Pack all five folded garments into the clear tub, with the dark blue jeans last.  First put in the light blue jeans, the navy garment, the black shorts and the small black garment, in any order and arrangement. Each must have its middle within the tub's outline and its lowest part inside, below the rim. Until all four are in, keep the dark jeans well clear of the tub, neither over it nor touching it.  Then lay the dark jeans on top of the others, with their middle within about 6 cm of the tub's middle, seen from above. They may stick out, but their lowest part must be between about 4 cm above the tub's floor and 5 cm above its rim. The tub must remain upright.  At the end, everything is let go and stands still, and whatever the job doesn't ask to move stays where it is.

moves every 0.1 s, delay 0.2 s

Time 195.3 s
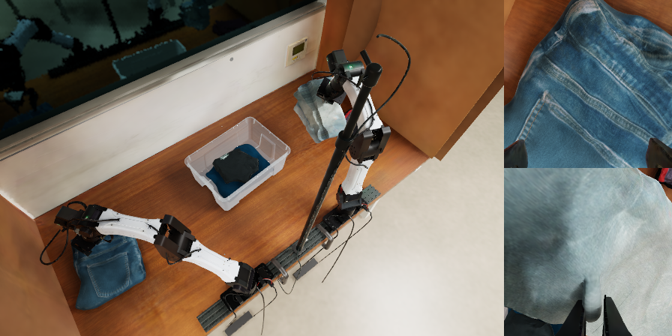C556 R573734485488591540589528464009 L362775355460591509544510589069

R444492471509456490491
R444489469510453490491
R444487468511452490491
R444487469512452490491
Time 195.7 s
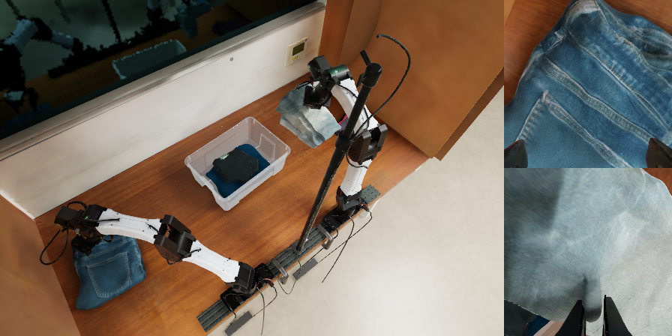C556 R552736477479591535598519512009 L362775355460591509544510589069

R441487471513452491491
R437487473514452492491
R432489473516453494491
R427489472518454497491
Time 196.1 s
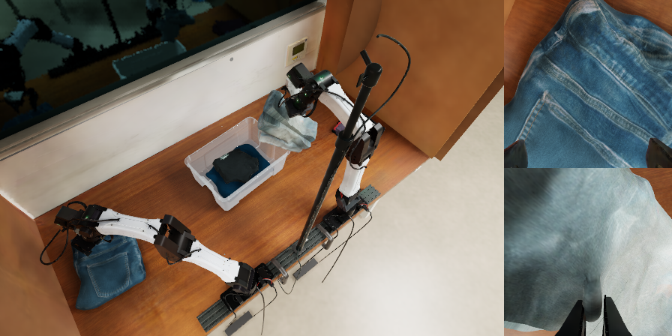C556 R534736467471591530583509554009 L362775355460591509544510589069

R426487470519455499491
R425486468520456499491
R431493470519456499491
R436500472519457499491
